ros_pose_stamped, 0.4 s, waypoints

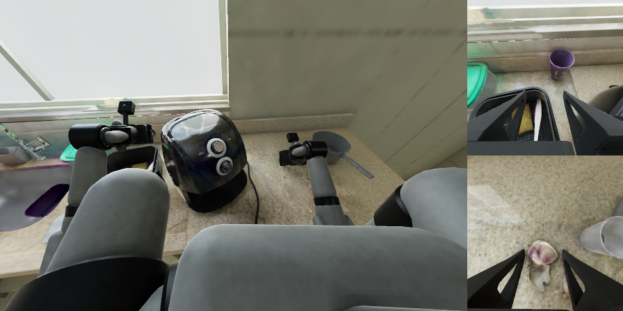R 552 -198 18, 57 1 -82, 4 -100 1, 63. L 532 419 185, 82 6 -57, 7 -100 0, 65. Base. Camera 62 62 545, 70 0 -71, 1 -100 1
right_pose: {position: {x: 0.5518, y: -0.1980, z: 0.0179}, orientation: {x: -0.954, y: -0.021, z: -0.300, w: 0.000}}
right_gripper: {position: 0.0630}
left_pose: {position: {x: 0.5319, y: 0.4185, z: 0.1850}, orientation: {x: -0.885, y: -0.028, z: -0.464, w: 0.017}}
left_gripper: {position: 0.0653}
base: {forward: 0.0000, left: 0.0000, turn_left: 0.000}

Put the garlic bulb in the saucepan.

right_pose: {position: {x: 0.5523, y: -0.1996, z: 0.0135}, orientation: {x: -0.954, y: -0.023, z: -0.299, w: -0.002}}
right_gripper: {position: 0.0623}
left_pose: {position: {x: 0.5321, y: 0.4187, z: 0.1850}, orientation: {x: -0.885, y: -0.028, z: -0.464, w: 0.018}}
left_gripper: {position: 0.0663}
